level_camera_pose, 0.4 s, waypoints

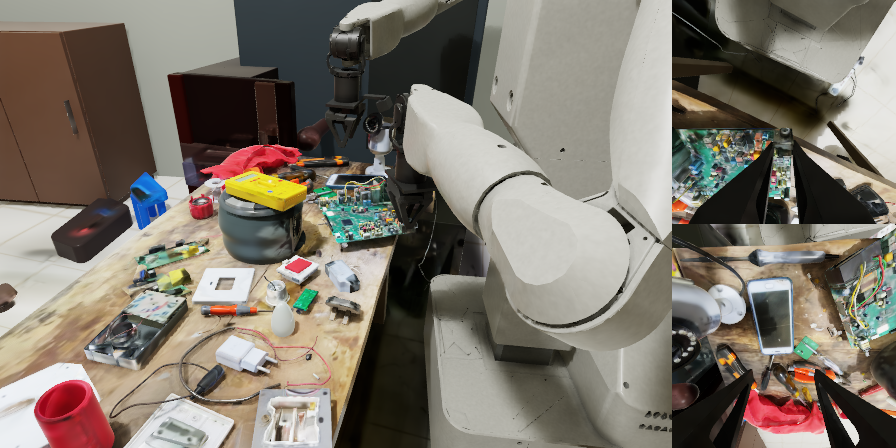R 23 321 988, 0 100 1, -31 1 -95, 71. L 138 402 725, 0 100 -1, 23 -1 -97, 22. Camera 451, 0 49 87, 100 0 0
R506580497500600501469501405071 L534600431500600499523499403022

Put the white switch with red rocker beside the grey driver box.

R506580497500600501469501405072 L531599440497600500519500402000
